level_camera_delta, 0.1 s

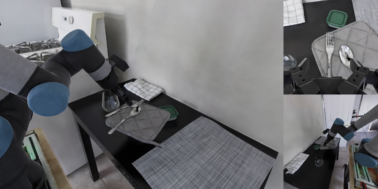R -65 354 532, 42 86 28, 55 0 -83, 85. Camera 527, 0 53 85, 100 -1 0

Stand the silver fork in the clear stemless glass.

R497503499500500501500
